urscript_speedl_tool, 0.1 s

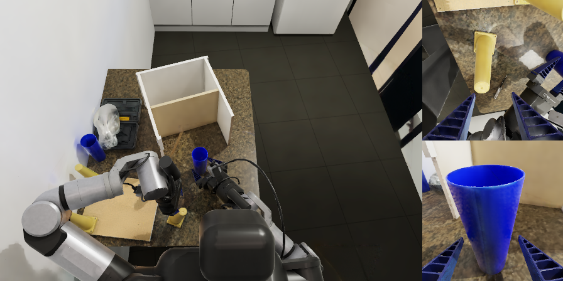R -21 1107 512, -61 23 76, 78 0 63, 84. L -94 981 307, 15 99 4, 15 -6 99, 57. Camera 1172, 2 87 50, 100 -2 0

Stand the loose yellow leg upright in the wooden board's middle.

speedl(in_tool([-0.007, -0.004, -0.142, 0.02, -0.13, -0.02]), a=5) # right
rq_move(45) # right
speedl(in_tool([-0.008, -0.015, 0.002, 0.01, 0.08, 0.13]), a=5) # left
rq_move(113) # left
